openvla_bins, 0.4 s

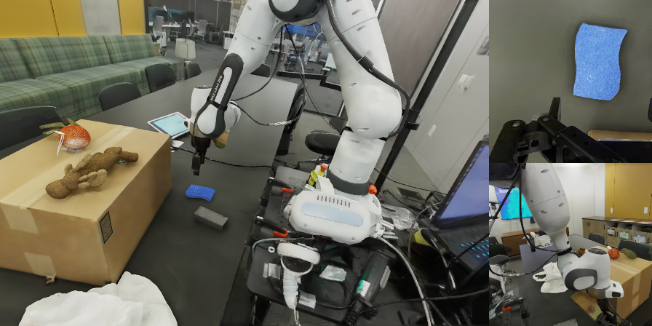R -190 25 990, -15 84 53, -7 52 -85, 84. Camera 685, 14 -84 -52

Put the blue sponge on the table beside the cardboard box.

128 129 129 128 128 128 254
